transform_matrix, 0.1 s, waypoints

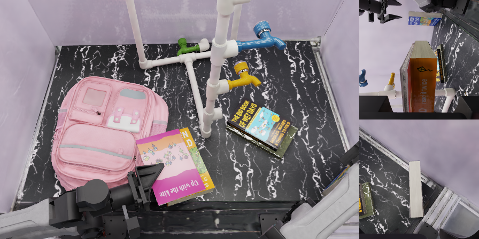R 74 -409 248, 33 -46 -82, -80 -60 1, 65. L 116 92 199, 34 -93 -15, -8 13 -99, 30. Camera -175 17 953, 51 2 -86, 0 -100 -3
right matrix: 0.502 -0.797 0.335 0.074 -0.652 -0.603 -0.460 -0.409 0.569 0.013 -0.823 0.248; gripper: 0.065
left matrix: -0.937 -0.079 0.340 0.116 -0.348 0.126 -0.929 0.092 0.030 -0.989 -0.145 0.199; gripper: 0.030

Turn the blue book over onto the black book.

right matrix: 0.533 -0.773 0.345 0.077 -0.645 -0.635 -0.426 -0.407 0.548 0.005 -0.837 0.240
left matrix: -0.951 -0.061 0.302 0.111 -0.307 0.142 -0.941 0.085 0.015 -0.988 -0.154 0.199; gripper: 0.000
